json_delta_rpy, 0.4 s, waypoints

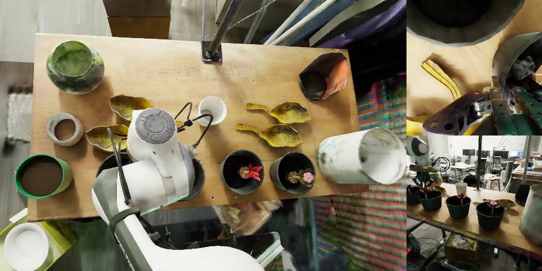R 491 242 82, -12 11 -99, -71 69 16, 5. Camera 444 211 842, 16 -21 -97, -2 -98 21

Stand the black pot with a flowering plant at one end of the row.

{"arm": {"position": {"x": 0.0, "y": 0.0, "z": 70.0}, "rotation": {"roll": -0.1, "pitch": 0.2, "yaw": -5.5}, "grip": 0.00}}
